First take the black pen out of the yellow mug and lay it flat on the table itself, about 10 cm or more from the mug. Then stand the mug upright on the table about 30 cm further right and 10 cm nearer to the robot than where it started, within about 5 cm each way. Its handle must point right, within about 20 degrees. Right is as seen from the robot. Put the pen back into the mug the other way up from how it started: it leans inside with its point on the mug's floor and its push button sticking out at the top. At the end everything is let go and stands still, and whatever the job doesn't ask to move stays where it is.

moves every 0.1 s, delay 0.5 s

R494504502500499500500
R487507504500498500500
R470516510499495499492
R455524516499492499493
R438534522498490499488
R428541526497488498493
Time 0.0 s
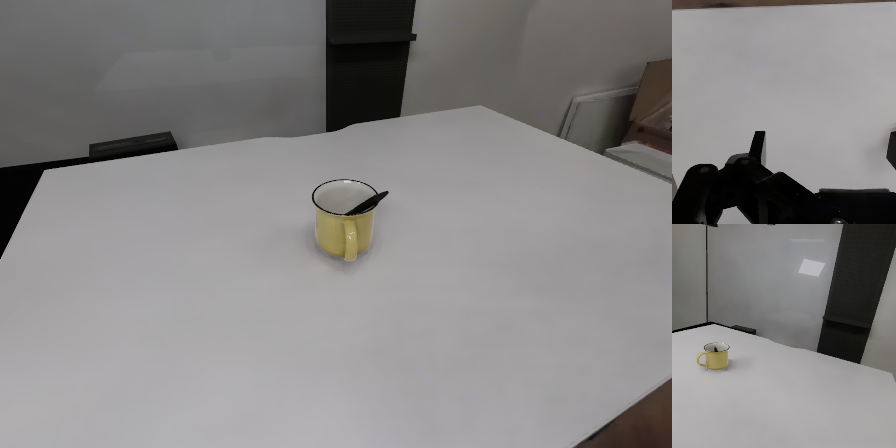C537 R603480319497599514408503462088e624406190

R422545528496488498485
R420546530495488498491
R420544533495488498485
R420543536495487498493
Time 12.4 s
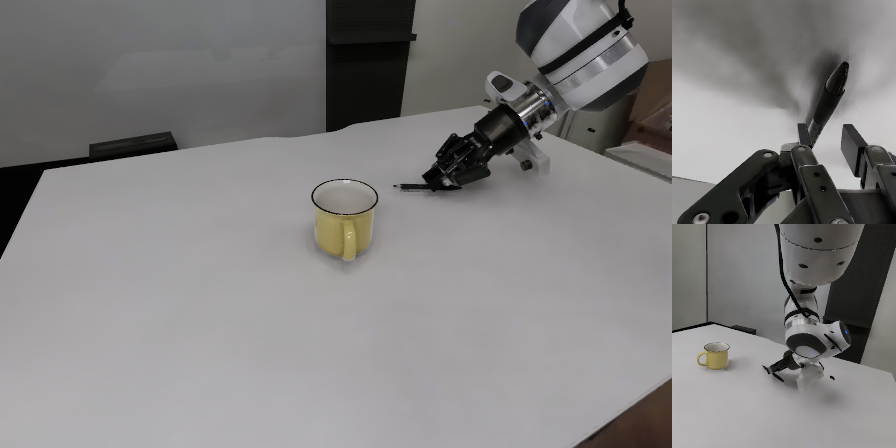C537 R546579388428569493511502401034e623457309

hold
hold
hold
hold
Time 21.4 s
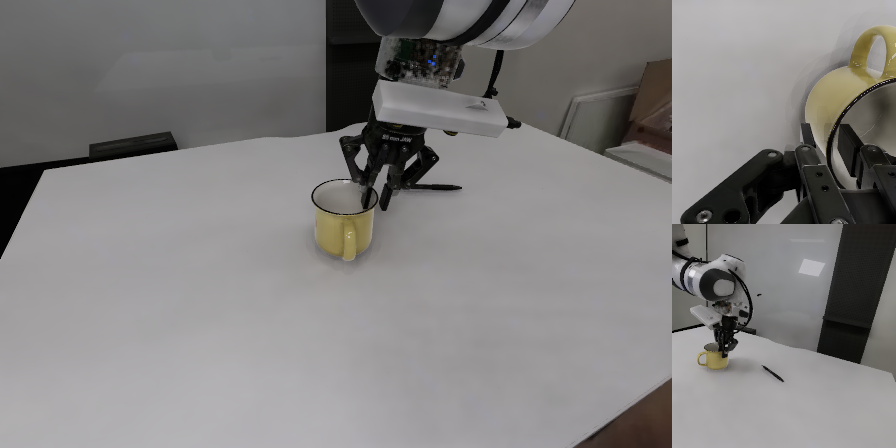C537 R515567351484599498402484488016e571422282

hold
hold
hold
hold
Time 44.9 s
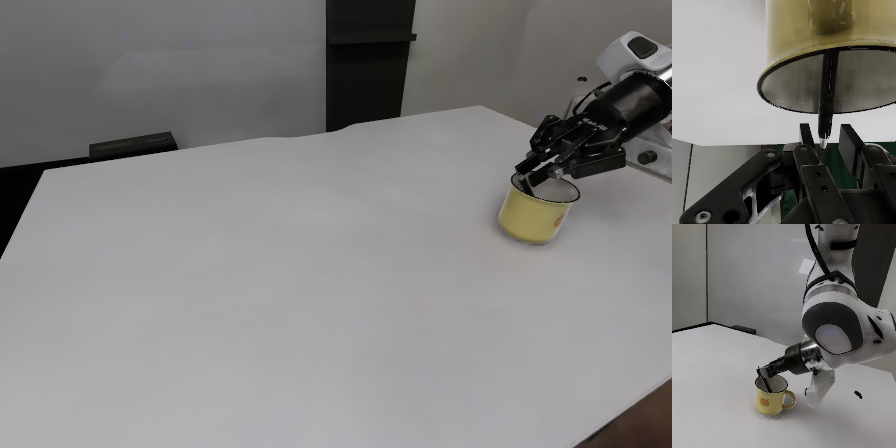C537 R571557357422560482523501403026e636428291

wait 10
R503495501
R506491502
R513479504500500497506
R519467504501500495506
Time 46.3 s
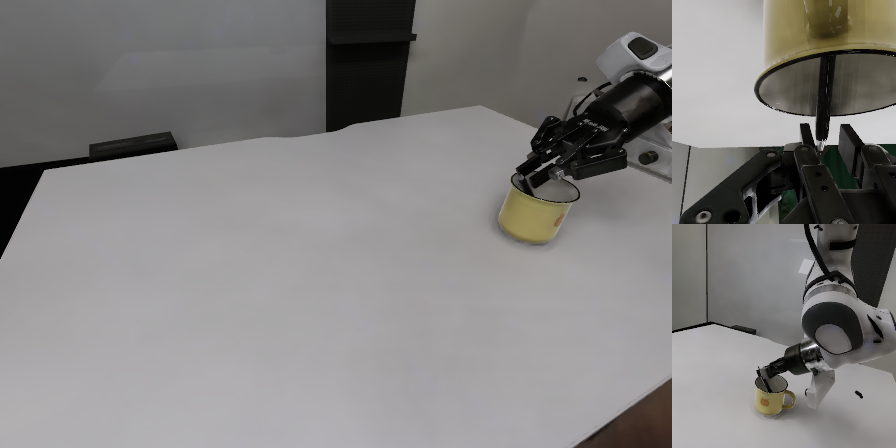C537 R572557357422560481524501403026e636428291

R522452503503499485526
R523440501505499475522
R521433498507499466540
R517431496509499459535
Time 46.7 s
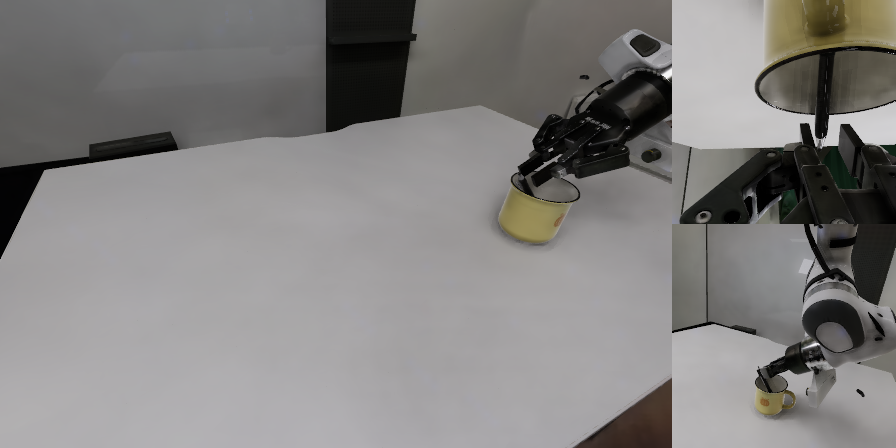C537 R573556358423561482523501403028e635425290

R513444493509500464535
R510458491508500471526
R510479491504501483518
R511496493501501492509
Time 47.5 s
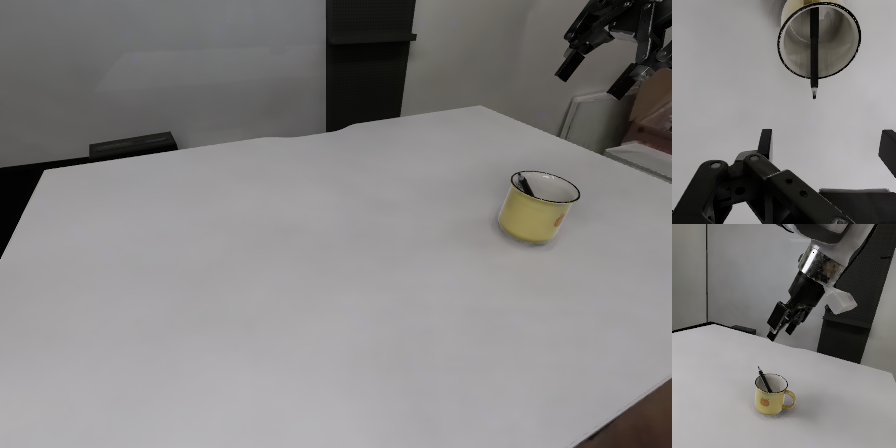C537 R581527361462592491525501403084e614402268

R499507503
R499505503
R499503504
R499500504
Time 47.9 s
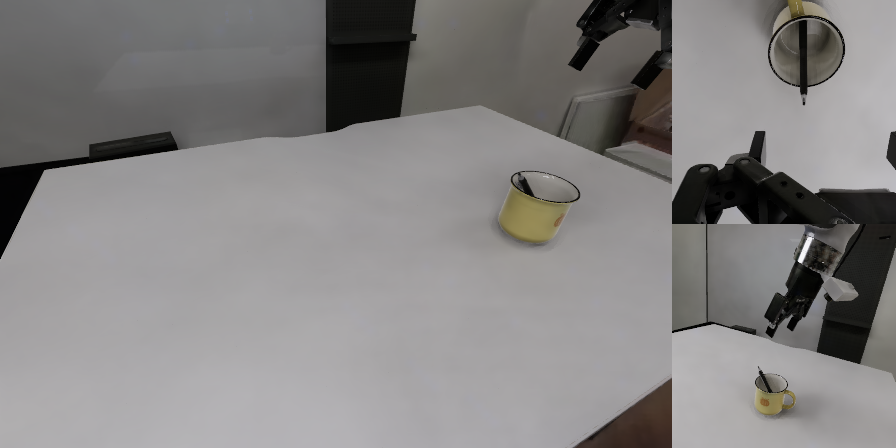C537 R584526359467594493524501403088e611400264

R499498504
R499497504
R499498502
hold
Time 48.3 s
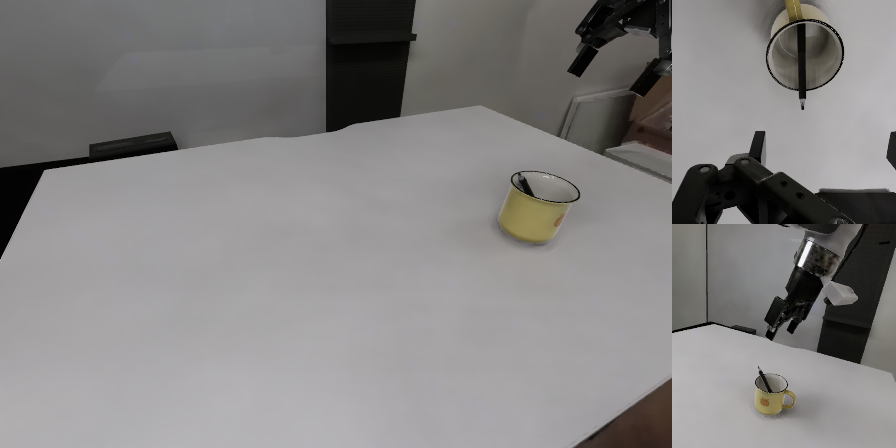C537 R584528359467594492524500403088e612400265

hold
hold
hold
hold
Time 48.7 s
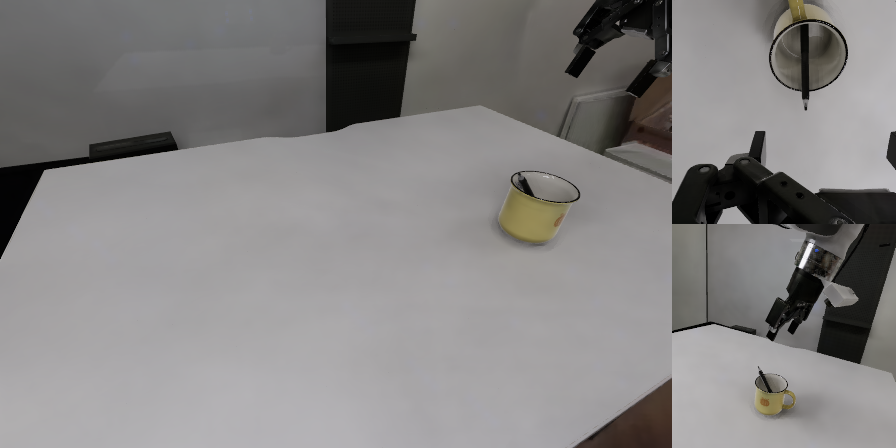C537 R584528360467594492524501403088e612401265

hold
hold
hold
hold
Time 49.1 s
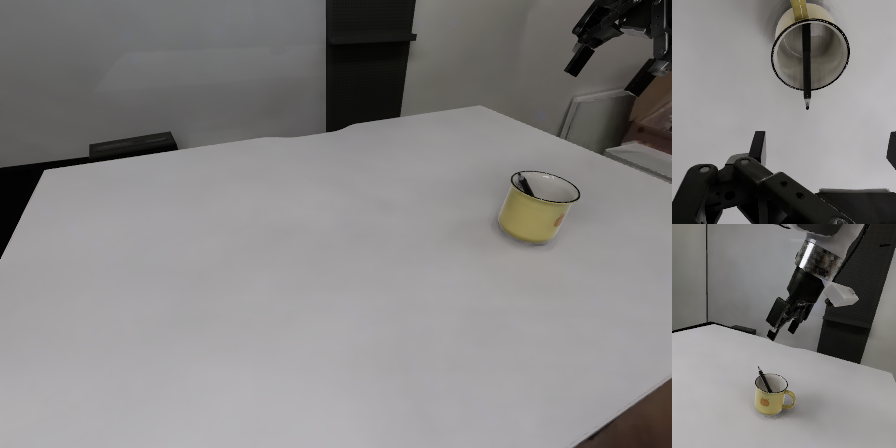C537 R583528360466594492524501403088e612401266

hold
hold
hold
hold
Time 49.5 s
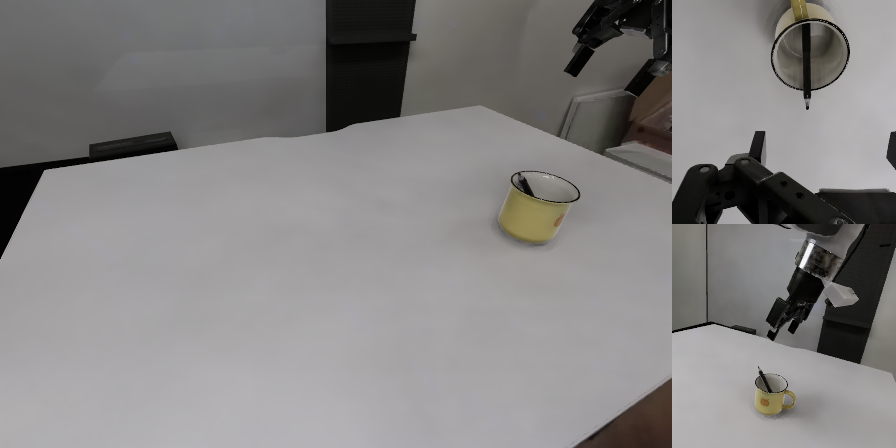C537 R583528360466594492524501403088e612401266

hold
hold
hold
hold
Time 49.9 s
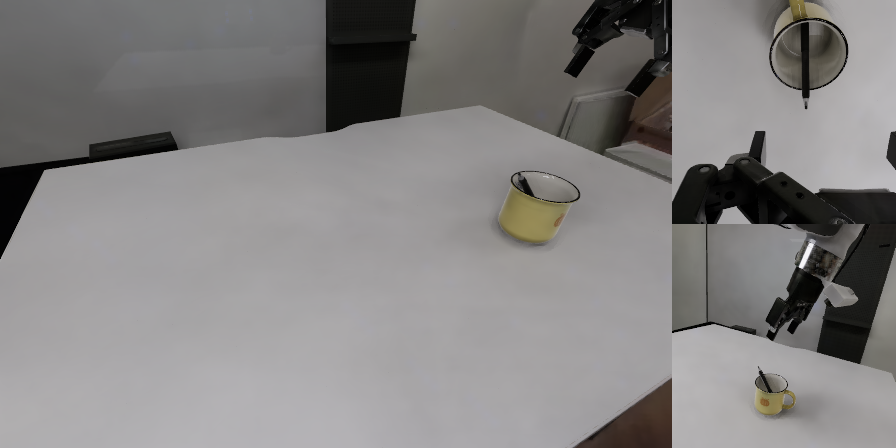C537 R583528360466594492524500403088e612401266

hold
hold
hold
hold
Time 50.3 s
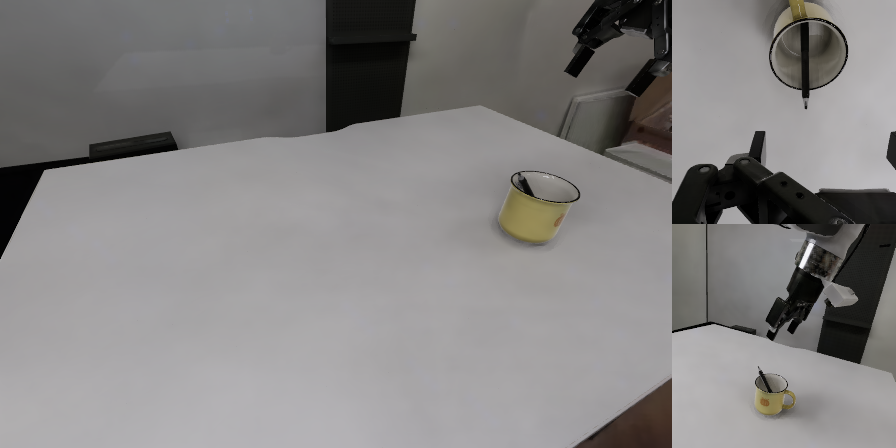C537 R583528360466594492524500403088e612401266

done
